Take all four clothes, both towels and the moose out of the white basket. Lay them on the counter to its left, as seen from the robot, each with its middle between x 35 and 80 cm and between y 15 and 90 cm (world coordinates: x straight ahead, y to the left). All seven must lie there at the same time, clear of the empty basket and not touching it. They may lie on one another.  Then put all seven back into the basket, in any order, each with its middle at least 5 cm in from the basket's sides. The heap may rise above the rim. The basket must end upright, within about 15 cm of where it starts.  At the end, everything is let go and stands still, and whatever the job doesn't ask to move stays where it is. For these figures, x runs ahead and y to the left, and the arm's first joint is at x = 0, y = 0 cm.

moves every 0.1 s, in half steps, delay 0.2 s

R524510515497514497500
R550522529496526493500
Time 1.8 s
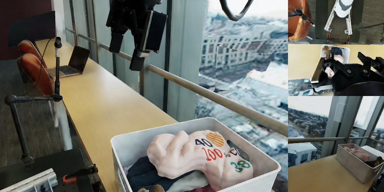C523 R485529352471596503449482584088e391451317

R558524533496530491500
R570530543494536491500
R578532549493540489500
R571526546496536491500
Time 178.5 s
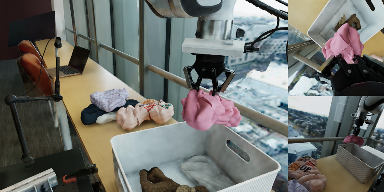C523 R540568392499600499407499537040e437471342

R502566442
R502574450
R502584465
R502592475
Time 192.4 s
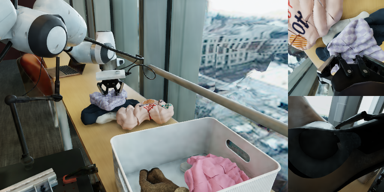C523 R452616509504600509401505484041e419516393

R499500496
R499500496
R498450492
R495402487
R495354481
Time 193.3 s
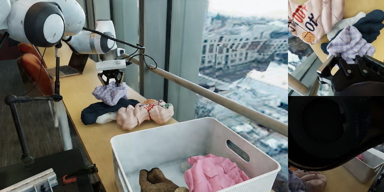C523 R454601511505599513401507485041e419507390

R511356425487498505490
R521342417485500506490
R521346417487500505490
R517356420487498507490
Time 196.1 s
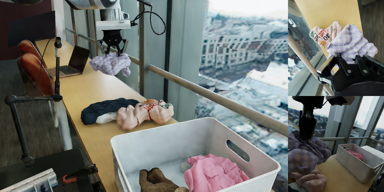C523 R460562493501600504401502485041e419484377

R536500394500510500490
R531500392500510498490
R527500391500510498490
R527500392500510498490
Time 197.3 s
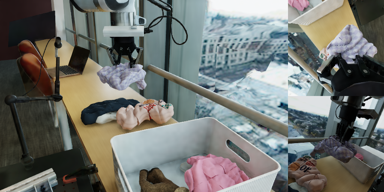C523 R477564453500600502400500501041e417464353

R533496406501508498490
R531496408503508497490
R532496410503508497490
R532496410503508497490
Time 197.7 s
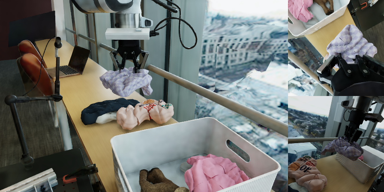C523 R482565438500600501400500506041e414460347

R533494409501508498490
R534494411501508498490
R534494411503508497490
R535494415503508497490
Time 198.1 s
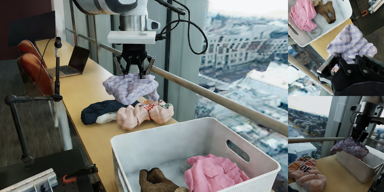C523 R487565424500600500401500512041e412457341

R534494413503510497490
R537494415501510498490
R537494415501510498490
R537500417501514498490
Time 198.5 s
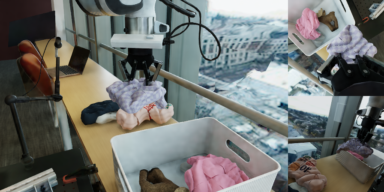C523 R493566410499600500402499517041e410456336

R538506419501516498490
R538510421501518498490
R537522423503512497490
R536530427503506497490
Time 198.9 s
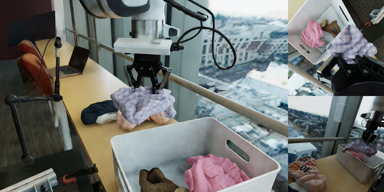C523 R498568396499600499403499526041e409455333

R535538432
R531552441
R531564451
R531574459
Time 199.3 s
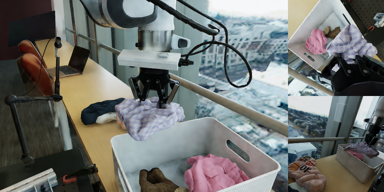C523 R502573383498600499405499530040e410455331

R530586472
R528592481
R526596489
R524596496
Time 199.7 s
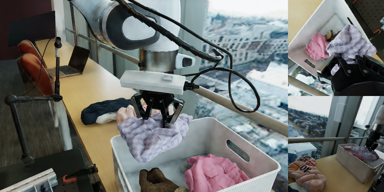C523 R504584375499600500405499531040e414456331

R523590503
R522570507
R521560509
R521548509
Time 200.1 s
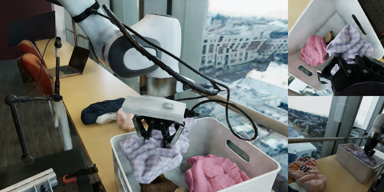C523 R504597373499600500405499531040e421459334

R521542509
R521528509
R519526510
R519522510
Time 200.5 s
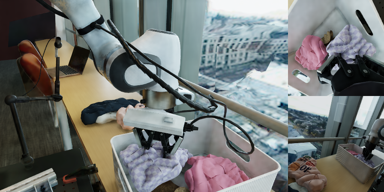C523 R505605373499600500405499531040e425462336

R521522509
R519524510
R519524510
R519524510
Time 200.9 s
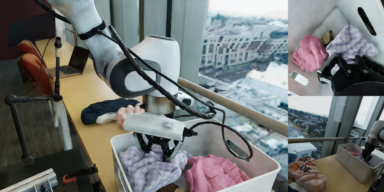C523 R505608373499600500405499531040e427463337

R521520509
R521514509501496498528
R521508509501496498528
R521504509501496498528
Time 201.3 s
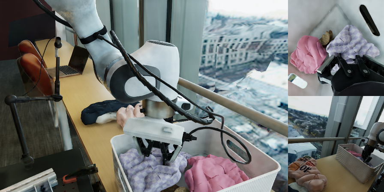C523 R504610373499600500405499531040e428464338

R521504509501498498521
R521504509501498498511
R518504508
R514506507
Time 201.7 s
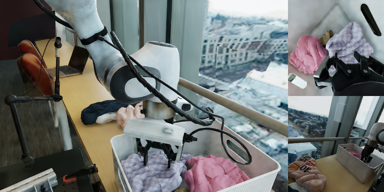C523 R505611373499600500405499530068e429465338

R507506504
R503504503
hold
hold
